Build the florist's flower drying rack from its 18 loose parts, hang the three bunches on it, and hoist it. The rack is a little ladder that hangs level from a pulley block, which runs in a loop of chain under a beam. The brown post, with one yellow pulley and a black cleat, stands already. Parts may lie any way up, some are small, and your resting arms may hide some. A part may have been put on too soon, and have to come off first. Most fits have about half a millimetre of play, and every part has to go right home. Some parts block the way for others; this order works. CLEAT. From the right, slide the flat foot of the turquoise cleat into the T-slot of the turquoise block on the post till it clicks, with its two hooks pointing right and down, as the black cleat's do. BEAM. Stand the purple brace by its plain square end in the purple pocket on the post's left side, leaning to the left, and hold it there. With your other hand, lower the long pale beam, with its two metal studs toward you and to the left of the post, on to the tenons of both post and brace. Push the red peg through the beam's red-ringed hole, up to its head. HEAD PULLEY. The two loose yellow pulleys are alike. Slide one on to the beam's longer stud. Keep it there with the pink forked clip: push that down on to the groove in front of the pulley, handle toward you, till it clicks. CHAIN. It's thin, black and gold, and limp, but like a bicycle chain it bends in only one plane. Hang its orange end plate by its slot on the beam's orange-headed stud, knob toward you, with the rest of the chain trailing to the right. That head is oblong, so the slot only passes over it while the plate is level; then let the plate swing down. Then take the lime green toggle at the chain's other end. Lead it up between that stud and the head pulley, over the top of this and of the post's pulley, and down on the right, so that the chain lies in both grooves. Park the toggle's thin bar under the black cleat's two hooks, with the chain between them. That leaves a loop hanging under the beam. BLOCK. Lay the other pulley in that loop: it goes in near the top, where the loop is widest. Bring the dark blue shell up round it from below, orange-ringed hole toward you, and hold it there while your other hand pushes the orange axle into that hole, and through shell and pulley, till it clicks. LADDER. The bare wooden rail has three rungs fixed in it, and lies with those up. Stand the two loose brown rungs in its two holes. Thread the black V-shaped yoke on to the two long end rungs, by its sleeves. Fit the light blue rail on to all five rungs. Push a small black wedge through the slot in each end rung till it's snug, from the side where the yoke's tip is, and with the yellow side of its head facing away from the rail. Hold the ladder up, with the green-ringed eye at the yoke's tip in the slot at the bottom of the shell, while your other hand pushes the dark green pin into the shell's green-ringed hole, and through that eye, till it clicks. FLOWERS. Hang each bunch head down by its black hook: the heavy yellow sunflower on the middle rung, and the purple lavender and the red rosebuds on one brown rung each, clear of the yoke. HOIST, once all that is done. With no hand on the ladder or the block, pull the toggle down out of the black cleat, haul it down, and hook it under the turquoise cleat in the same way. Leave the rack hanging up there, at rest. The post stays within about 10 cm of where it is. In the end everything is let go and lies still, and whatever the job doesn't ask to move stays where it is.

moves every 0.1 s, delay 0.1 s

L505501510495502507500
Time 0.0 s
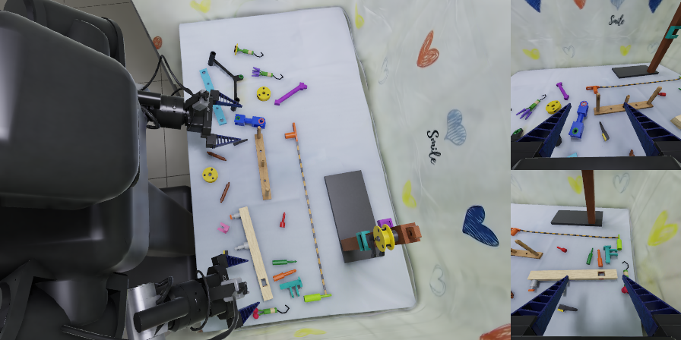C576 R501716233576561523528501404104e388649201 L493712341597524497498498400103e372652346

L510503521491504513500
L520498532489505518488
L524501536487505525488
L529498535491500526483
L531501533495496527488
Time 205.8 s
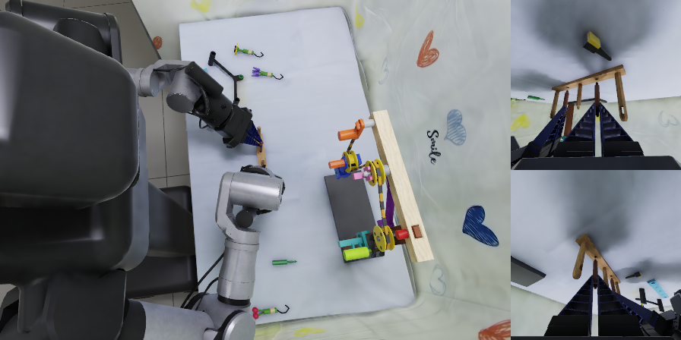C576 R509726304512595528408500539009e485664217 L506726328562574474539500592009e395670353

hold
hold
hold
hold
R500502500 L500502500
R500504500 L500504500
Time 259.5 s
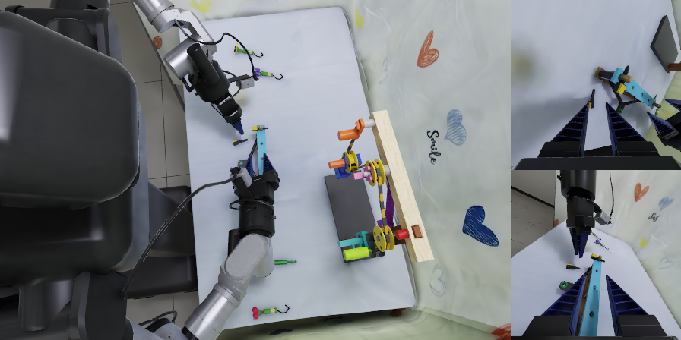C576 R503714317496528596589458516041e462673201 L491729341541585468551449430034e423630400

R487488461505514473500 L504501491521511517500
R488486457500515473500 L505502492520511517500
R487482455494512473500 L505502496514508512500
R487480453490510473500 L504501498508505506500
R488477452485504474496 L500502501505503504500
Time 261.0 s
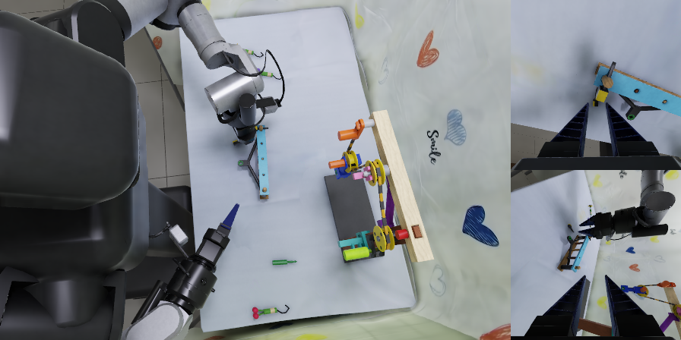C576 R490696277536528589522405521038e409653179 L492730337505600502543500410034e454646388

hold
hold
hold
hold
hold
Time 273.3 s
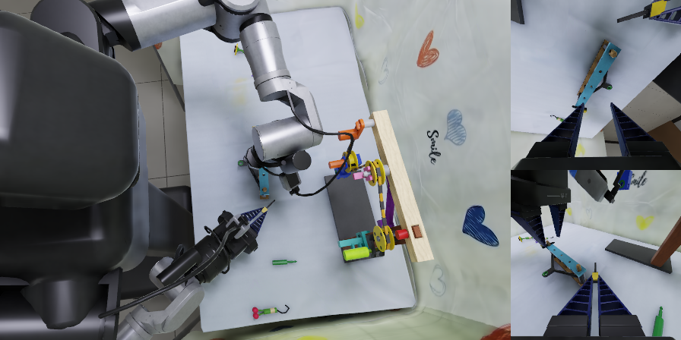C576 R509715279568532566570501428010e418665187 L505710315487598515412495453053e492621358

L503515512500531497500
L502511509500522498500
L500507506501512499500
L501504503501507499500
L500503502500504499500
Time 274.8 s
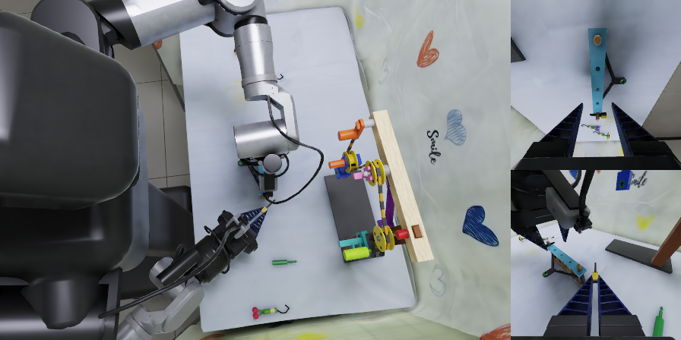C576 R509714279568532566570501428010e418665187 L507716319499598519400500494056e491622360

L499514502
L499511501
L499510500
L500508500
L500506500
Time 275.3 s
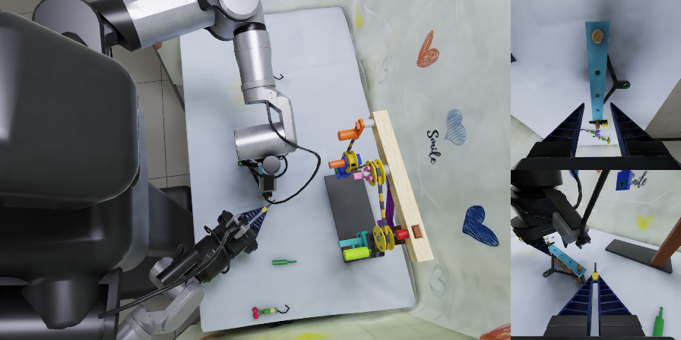C576 R509714279568532566570501428010e418665187 L507722320499598519400500494052e490625360

L500506500
L500507500
L500507500
L500505499
L500502499
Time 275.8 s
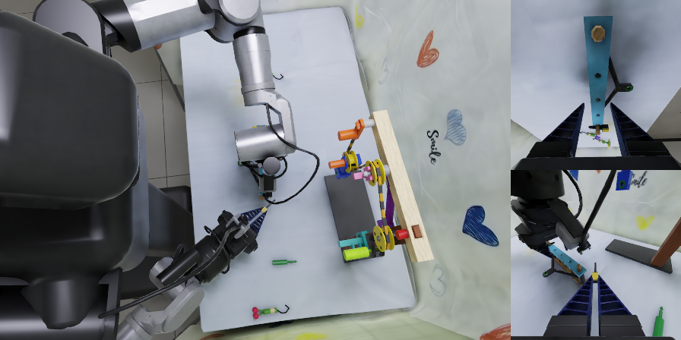C576 R509714279568532566570501428010e418665187 L507725321499598519400500494052e490627360

hold
L500500499500501500461
L500500499500501500461
L500500499500500500475
L500500499500500500487
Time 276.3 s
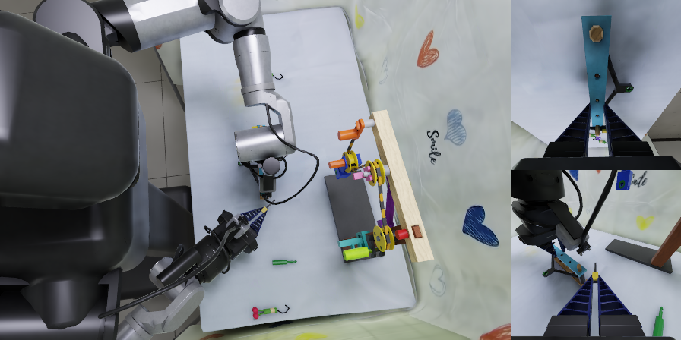C576 R509714279568532566570501428010e418665187 L507725321499598519400500494026e490627359

L500500499500500500487
L500500499500500500487
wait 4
L500500499500497500490
L500499499500494500490
L500499498500489500490
L500500497500485500490
L501500496500484500490
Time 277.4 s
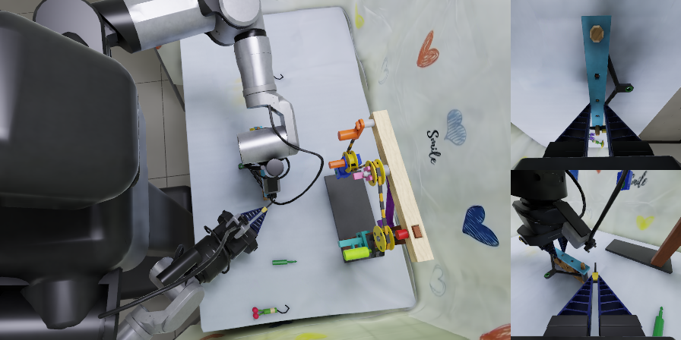C576 R509714279568532566570501428010e418665187 L507725319497598519402500482026e490628358

L501500496500484500490
L500500496500484500490
L500500496500484501490
R504503504 L500500496500484501490
R507506507 L501500497500483500490
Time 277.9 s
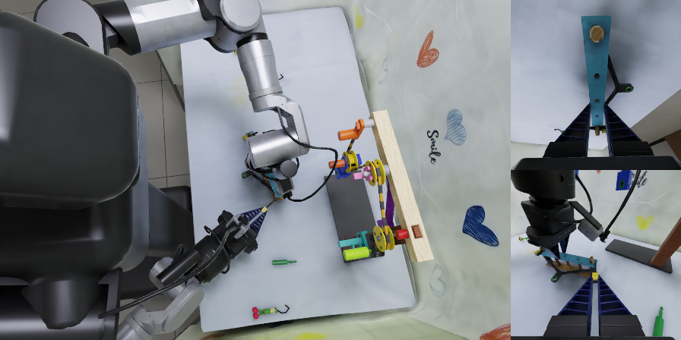C576 R509715279568532566570501428010e419665187 L507725317491598517411500454026e491630356

R510509510 L500500496500484500490
R510509510 L500500497500486500490
R507506507 L500500498500490500490
R506506506 L500500499500495501490
R506506507499500500490 L499500499500497501490
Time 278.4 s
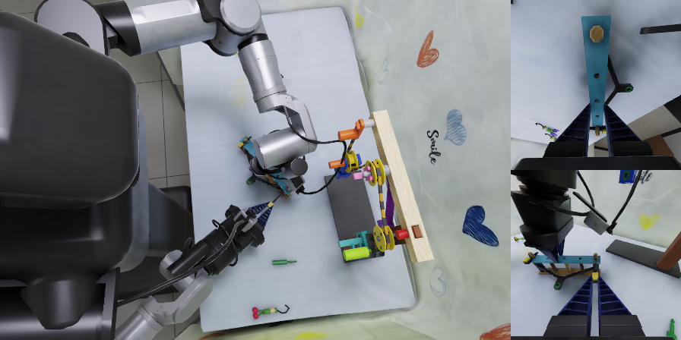C576 R513718283568532566570501428010e423669191 L507725315488598514425500434026e490631356

R505506506
R504505505 L499500500500498500490
R504504504
R503502503
R502502503 L499500500500499500490
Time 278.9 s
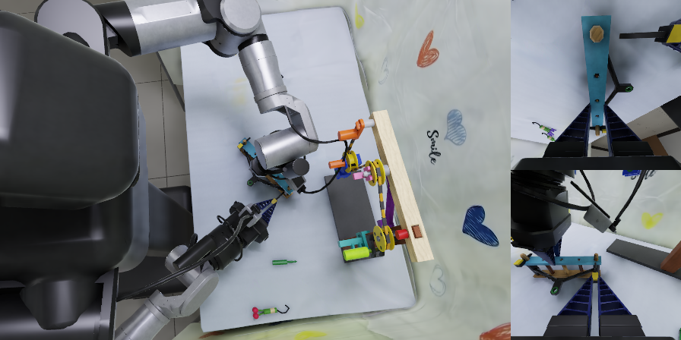C576 R516720286568533566570500428010e425671193 L507725315487598514427500432026e490631356

R503503503 L499500500500498500490
R503503503
R502502502
R501501502
hold
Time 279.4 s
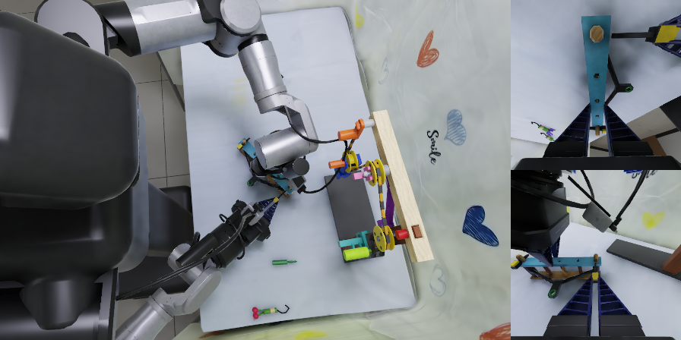C576 R517721287568533566570500428010e427672195 L507725315487598513428500431026e490631356

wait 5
R502501501499501500490
R503502501
R503501501499500499490
R504501501
R504500502
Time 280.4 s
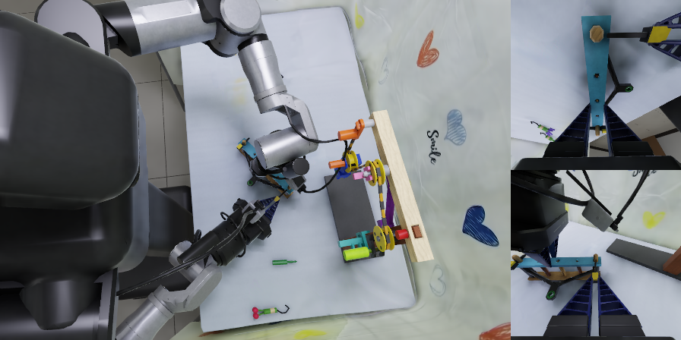C576 R518721288568533565569499428010e427673196 L507725315487598513428500430026e490631356

R504500503
R504501503
R503501503
R503501503
R503501503
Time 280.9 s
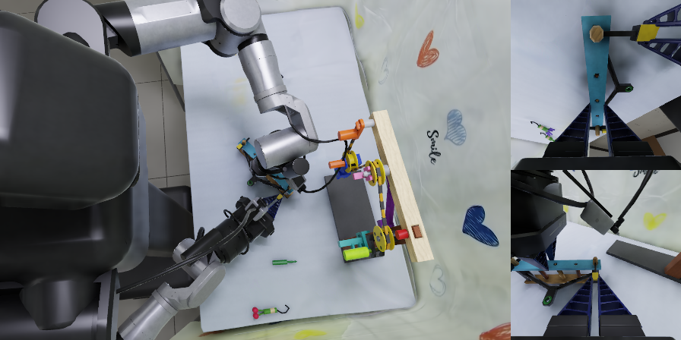C576 R520721289568533565569499428010e429674197 L507725315487598513428500430026e490631356

R503501503
R502501502
R503501502
R503501503
R503501503
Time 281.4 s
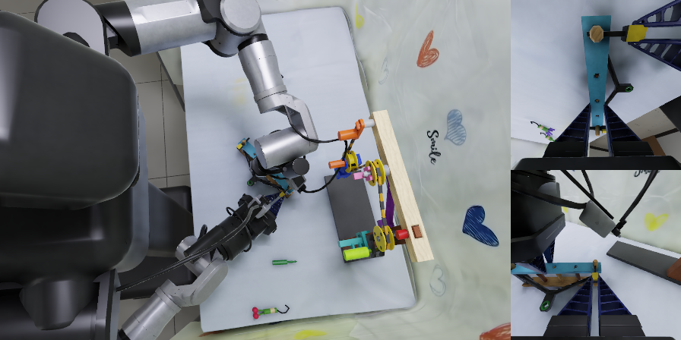C576 R521721291568533565569499428010e430675198 L507725315487598513428500430026e490631356

R502501502
R503501502
R503501503
R503502503
R503502502
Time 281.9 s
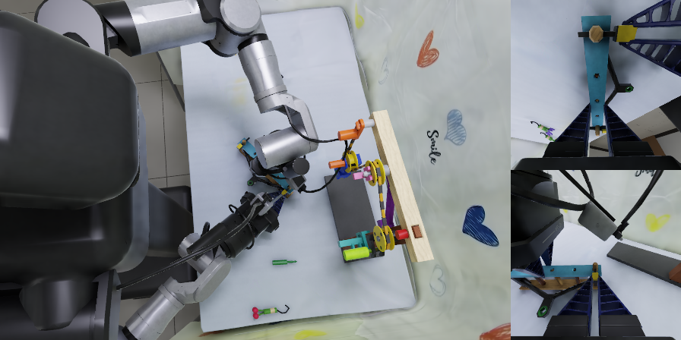C576 R523721292568533565569499428010e432675200 L507725315487598514428500430026e490631356

R500500500
R500500500
hold
hold
R502501501 L499500498499500501490
R503501503 L498500497
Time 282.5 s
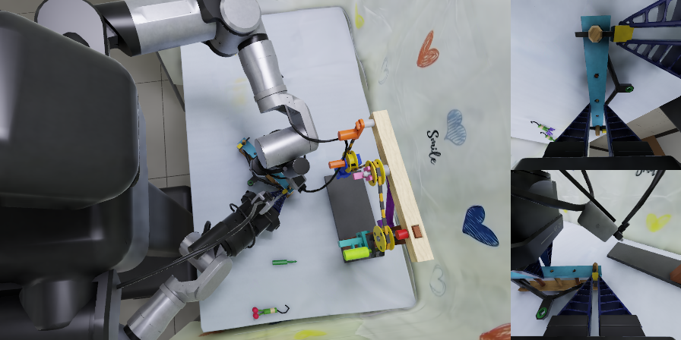C576 R523721293568533565569499428010e433675200 L507725315487598514428500430026e490631356

R503500503 L497500496498500502490
R502499502 L496500495497500503490
R502500502 L496500496497500502490
R502501502 L497500496
R502501502 L497500496500500500490
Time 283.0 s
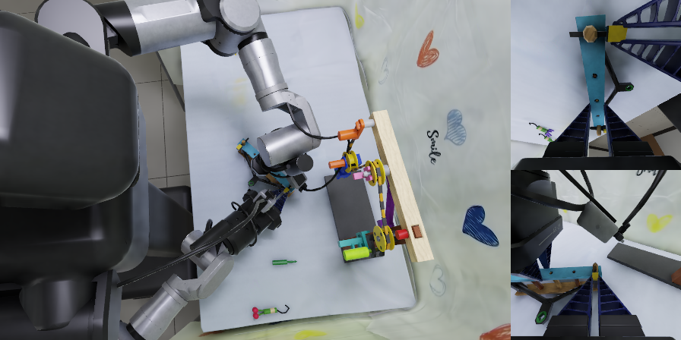C576 R524721294568533565569499428010e434676201 L507725315485598512429498430026e490631356

R501500501 L496500496501500499490
L498500497
L500500499501502500490
hold
L499500498
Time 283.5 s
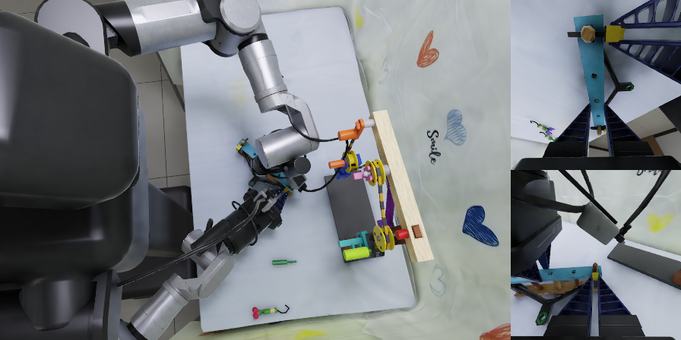C576 R524721294568533565569499428010e434676201 L507725315486598514429500430026e490631356

L499500498
L499500498
L499500498
L499500498
L499500498
L499500498
R500500499 L499500498
R499500498 L499500498
R499500498500500500514 L499500498
R499500499500500500512
R500500499500500500509
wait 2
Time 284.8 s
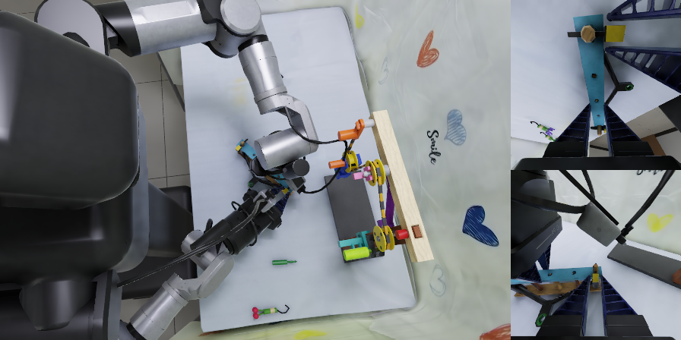C576 R524722294568533565569499428021e433676201 L507725315486598514428500430026e490631355

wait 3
R494501494
R488503488
R487506475498504504500
R489507466495507509500
R496506456493514517509
R503504450493519522509
